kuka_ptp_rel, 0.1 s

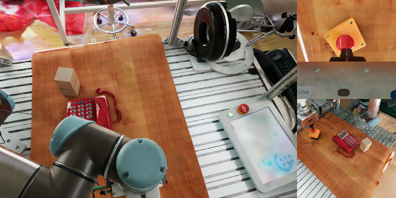R joints -35 -80 95 -103 -90 57, 511 -222 120, 0 0 -100, -100 3 0, 0. Camera 479 -278 817, 17 42 -89, 97 -23 8

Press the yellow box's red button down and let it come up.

; hold
